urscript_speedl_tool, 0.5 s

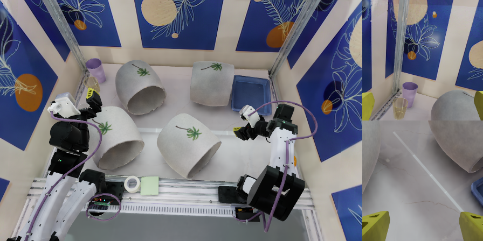R 263 756 439, -54 63 56, 64 -13 76, 64. L -357 557 439, -22 -16 96, 97 -17 19, 93. Camera 930, 1 86 51, 100 -1 0

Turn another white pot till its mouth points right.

speedl(in_tool([-0.038, -0.129, -0.019, -0.14, 0.01, 0.23]), a=5) # right
rq_move(79) # right
speedl(in_tool([0.000, 0.000, 0.000, 0.00, 0.00, 0.00]), a=5) # left
rq_move(0) # left
